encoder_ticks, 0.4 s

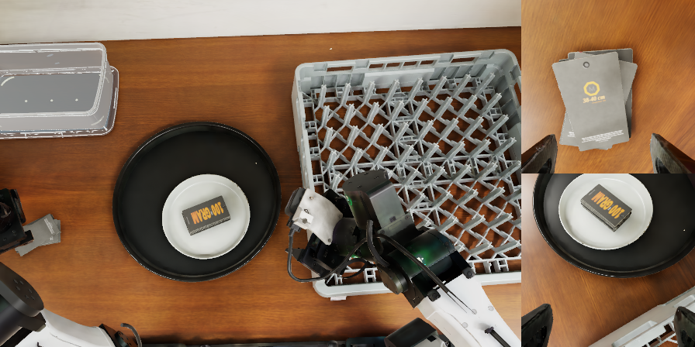R joints 27 56 47 -45 -23 -28, 201 -69 192, 30 60 -74, 89 -45 0, 78. L joints 43 104 71 -50 -1 -74, 260 483 63, 8 7 -99, 90 42 10, 60. Camera 23 -7 900, 37 1 -93, -3 -100 -2
2359,2690,2587,1535,1787,1733,78,2536,3232,2851,1476,2040,1209,60

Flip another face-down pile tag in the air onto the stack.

2359,2690,2587,1535,1787,1733,78,2581,3320,2879,1484,2040,1138,60
